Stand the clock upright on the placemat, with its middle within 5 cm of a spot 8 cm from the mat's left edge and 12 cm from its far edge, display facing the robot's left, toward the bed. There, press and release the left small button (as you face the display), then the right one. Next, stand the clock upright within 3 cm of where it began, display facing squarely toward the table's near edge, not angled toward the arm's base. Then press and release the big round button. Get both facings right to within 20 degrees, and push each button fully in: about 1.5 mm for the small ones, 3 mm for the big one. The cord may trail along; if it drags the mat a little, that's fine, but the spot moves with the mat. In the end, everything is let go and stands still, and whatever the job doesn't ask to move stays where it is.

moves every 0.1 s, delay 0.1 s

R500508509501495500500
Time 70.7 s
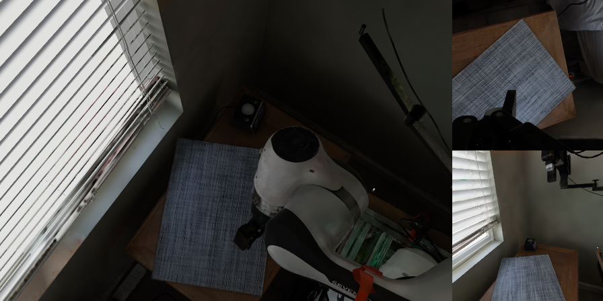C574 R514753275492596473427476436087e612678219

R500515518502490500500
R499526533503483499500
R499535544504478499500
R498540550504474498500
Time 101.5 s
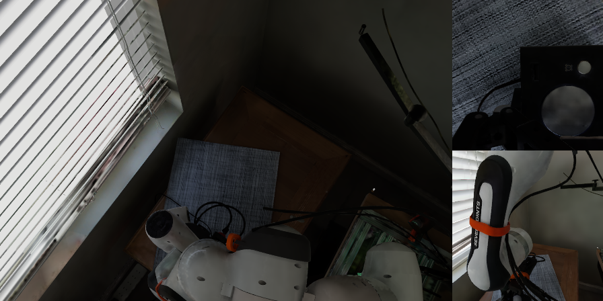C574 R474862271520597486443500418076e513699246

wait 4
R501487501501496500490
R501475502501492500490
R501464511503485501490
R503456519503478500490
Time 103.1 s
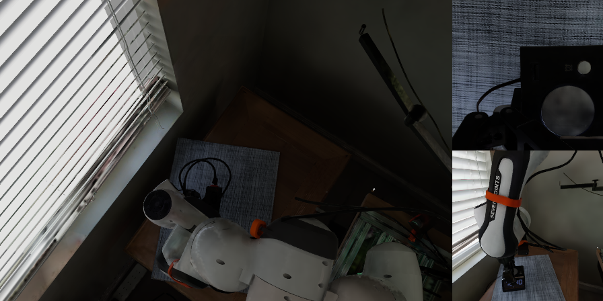C574 R475847300519598506497507400076e520692251

R495495567505471501490
R495497567506471500490
R495498567506471500490
R494499567506470500490
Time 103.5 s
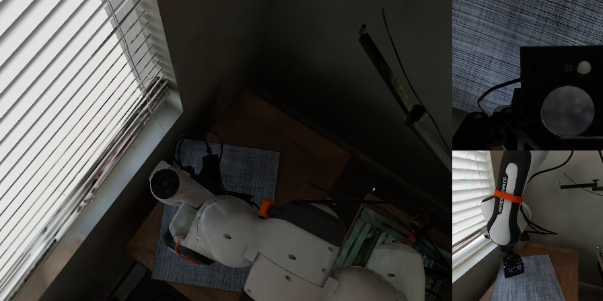C574 R475844318514598514524511404076e521693258

R494500567506470500490
R493500566505470500490
R495501565505470500490
R496502564505470500490
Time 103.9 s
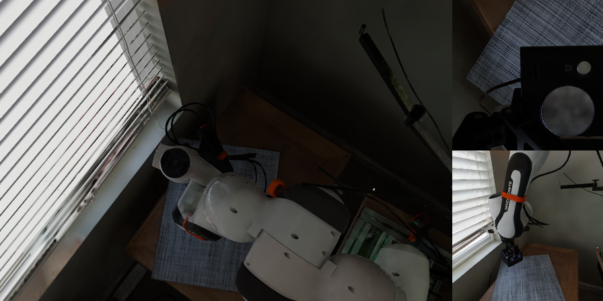C574 R475843337507597522550515415076e522695266

R502502566505473500490
R507503568504476500490
R515503570504481499490
R521503572503484499490
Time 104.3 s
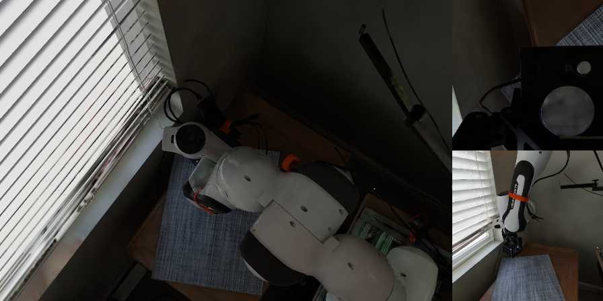C574 R480842356502596526568518429076e527698277

R527504572503487499490
R530505571503487499490
R534508569503487499490
R536511566503487499490
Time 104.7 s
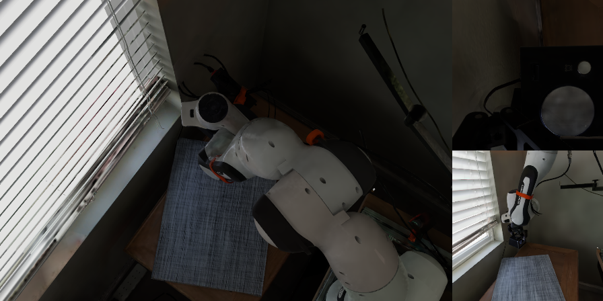C574 R492841376500596528576518437076e534701288

R542523545499490495490
R547534525495493490490
R543543505492495487490
R536547493491496486490
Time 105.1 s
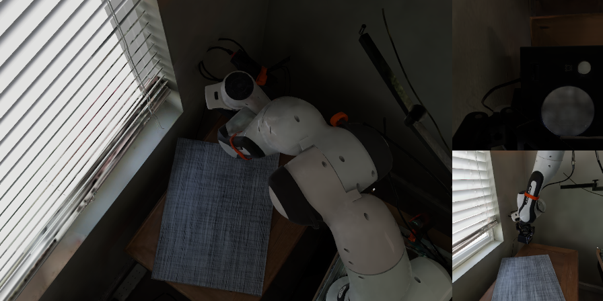C574 R506846386503596526580513442076e540705296

R519542494494497489490
R509536499496497492490
R503526505499498495490
R500519507500498496490
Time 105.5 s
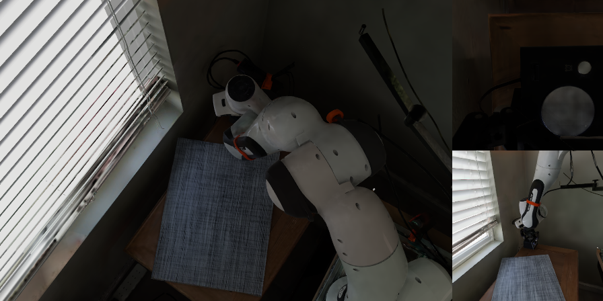C574 R513859382511598519582503442076e539711300

R500515508500498496490
R500513507501498497490
R500510507501498497490
R500507506501498497490
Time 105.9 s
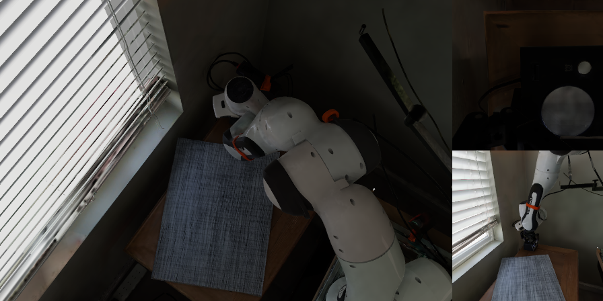C574 R513862383511598519582502443076e538713301

R500505506501498497490
R500504506501499497490
R500504506501499497490
R500504506501499497490
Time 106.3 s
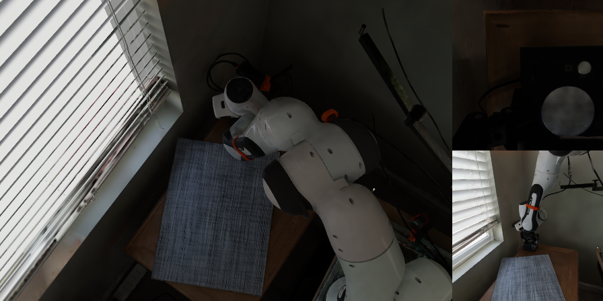C574 R513862383511597519582502443076e538714301

R500504505
R500504503
R500503501
R501503500
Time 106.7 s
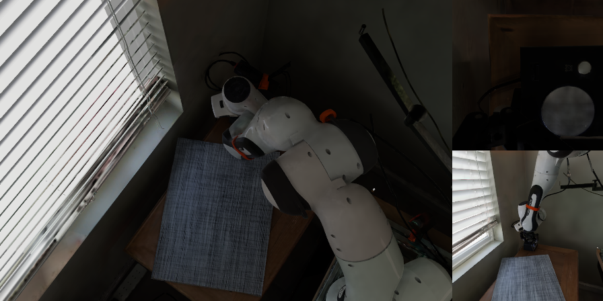C574 R513862384513597520583500444076e537715302

R501503499
R501503499
R501503499
R501503499
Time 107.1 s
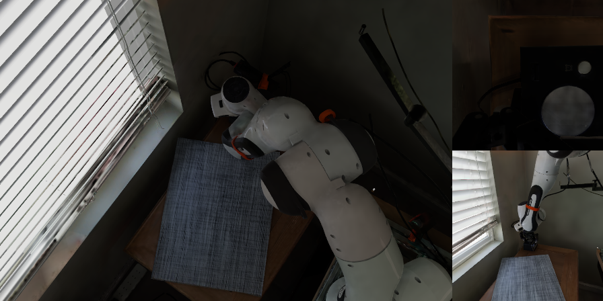C574 R513862385513597520583500444076e537715302

R501503499499500500514
R501503499499500500511
R501503499499500500511
R501502499500500501505
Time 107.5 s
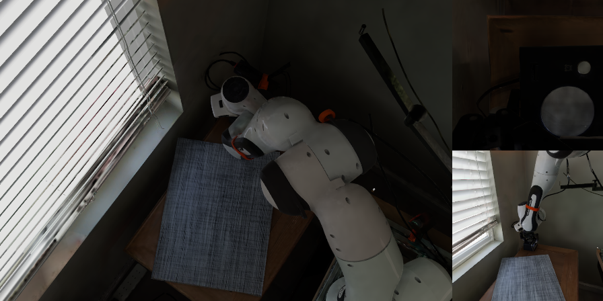C574 R513863384514597520583500444084e537715302

hold
R499497501
R498496501
R498496500
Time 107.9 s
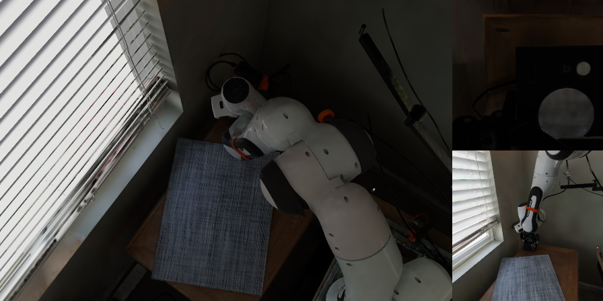C574 R514864384514597520582499443087e537716302

R498497499
R498497499
R499497498
R499487495
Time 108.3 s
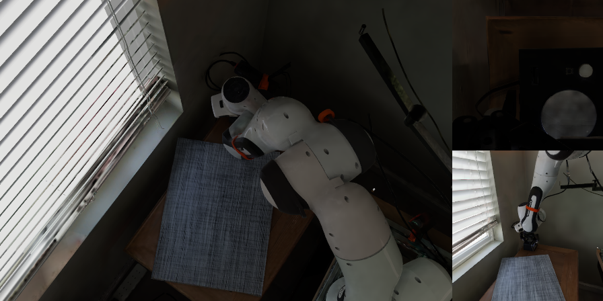C574 R513864385514597520583500444087e537716302

R498476492
R497461490
R496450488
R500452493
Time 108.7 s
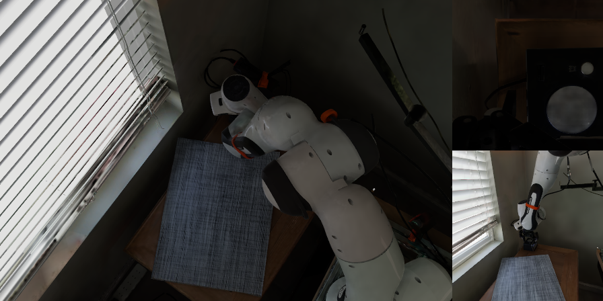C574 R511857386511597522582503443087e538712300

R504458498497499498500
R506474497497498497500
R507487495497498497500
R507497492497498497500
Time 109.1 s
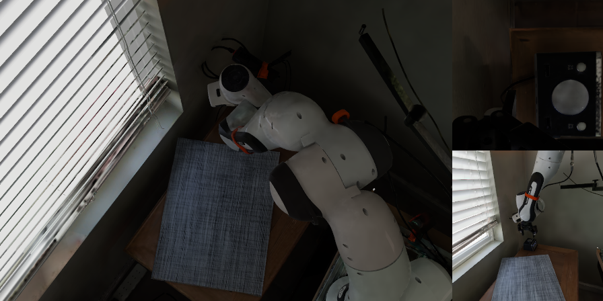C574 R511846388512597522582504443087e541706298

R506501491497498498500
R505501491497497498500
R504500493497497498500
R503499494498498498500
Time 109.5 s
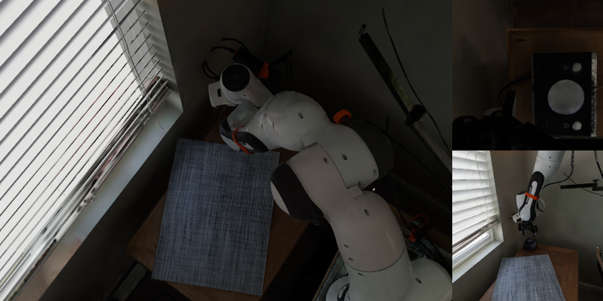C574 R511847386512597521583502444087e541705297

R502497496
R501497498
R501498499
hold
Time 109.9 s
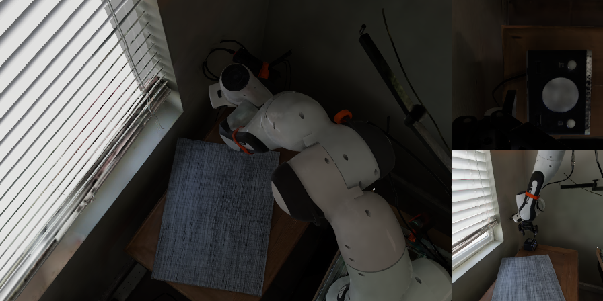C574 R512847385513597520583500444087e541705297

hold
hold
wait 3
R499502502500500500460
R498503504500500500460
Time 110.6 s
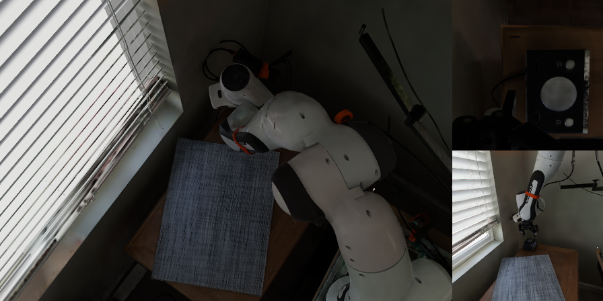C574 R512846385513597520583500444084e541704297

R497504505500500500460
R496506506500500500460
R496508507500500500460
R496510507500500500460
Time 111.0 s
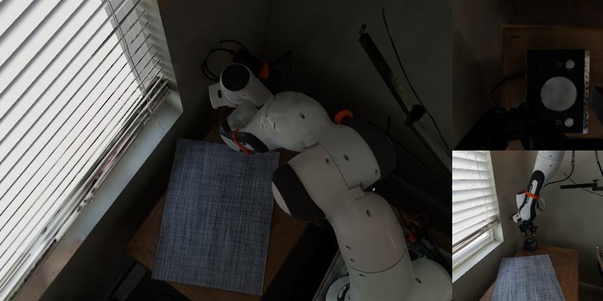C574 R512846385513597520583500445044e541704297

R496512507500500500460
R496515507500500500465
R496517508500500500475
R496519509500500500485
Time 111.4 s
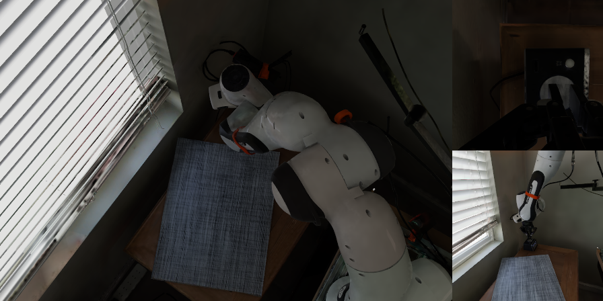C574 R512848385513597519583500445005e541705297

R495523509501500500495
R495525509
R495523510
R494521511
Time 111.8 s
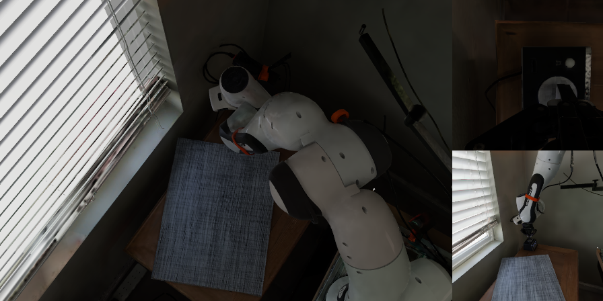C574 R513852384514597518583498445000e540707299

R493520512
R493519512502500502500
R493520511502500502500
R494523511502500502500
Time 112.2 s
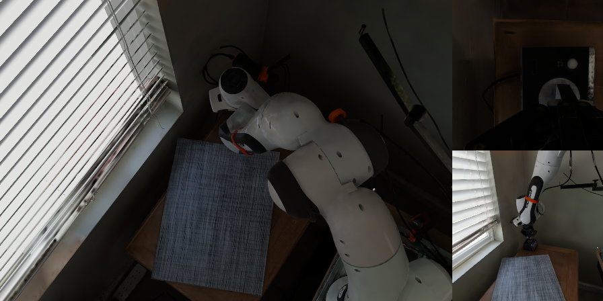C574 R513853384515597518583498445000e540709299

R494525510502500502500
R494524510502500502500
R494524510502500502500
R494524510502500502500
R494524510502500502500
R494523510502500502500
R494523510502500502500
R494524510502500502500
R494524510502500502500
R494501510502500502540
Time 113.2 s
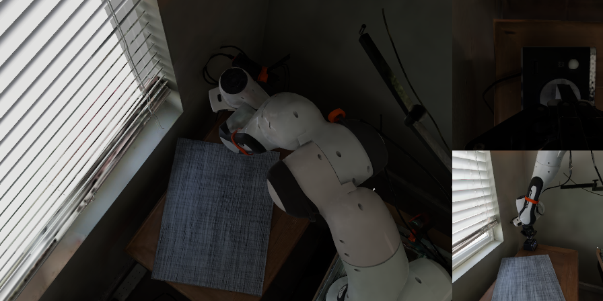C574 R513853384515597518583498445000e540709299

R494479510502500502540
R493467508502500502540
R494458505502500502540
R495448497501500501540
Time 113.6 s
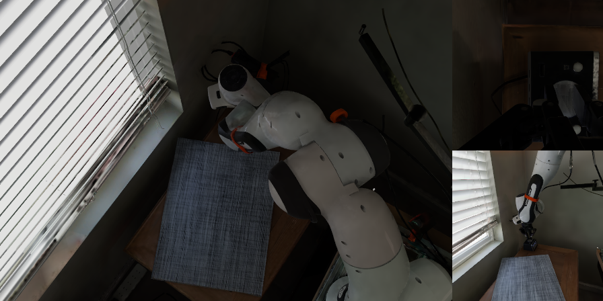C574 R511847387513597520583500445030e541705297

R495442489500500501540
R496446485499500500540
R496452485499500500538
R499470488499500500528
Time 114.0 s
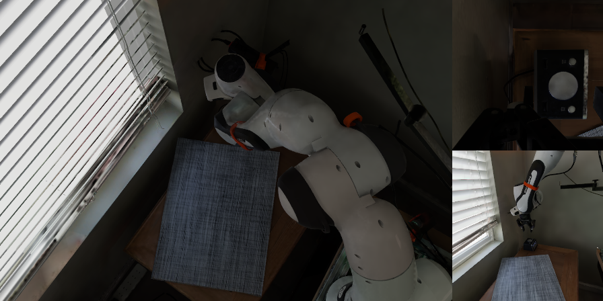C574 R509833386513597521583501445063e544698293

R500485491499500500520
R501497494499500500510
R501503496
R500504498
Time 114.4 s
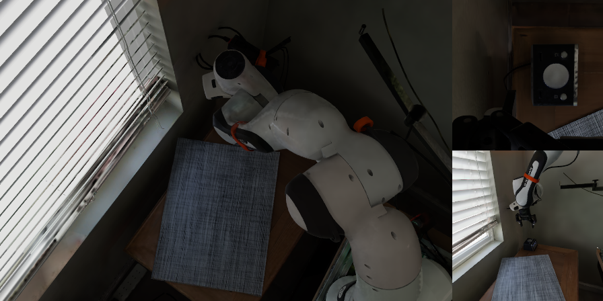C574 R509827384513597520583500445087e546693289

R499502499
R498501501
R498501501
R498501501
R499501501
R499501501
R499501501
R499501501
R499501501
R499501501
R499501501
R499501501
R499501502
R499501501
R499501502
R499501502
R499501501
R499501502
R499501502
R499501502
hold
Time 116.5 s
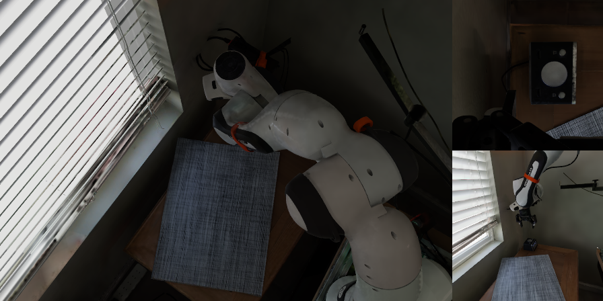C574 R509827383513597520583500445087e546693289

hold
hold
hold
hold
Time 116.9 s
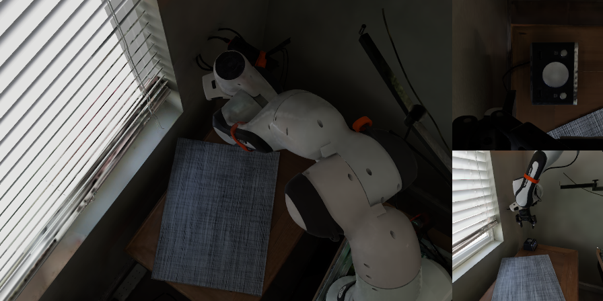C574 R509827383513597520583500445087e546693290

hold
hold
hold
hold
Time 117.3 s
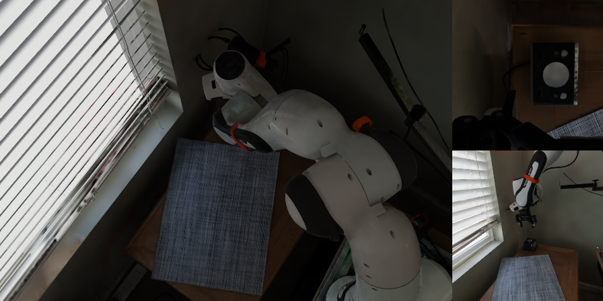C574 R509827383513597520583500445087e546693290

hold
hold
hold
hold
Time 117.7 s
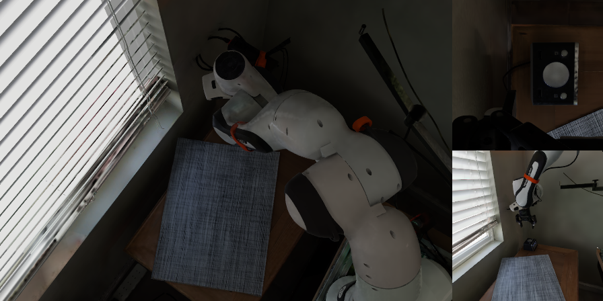C574 R509827383513597520583500445087e546693290

done
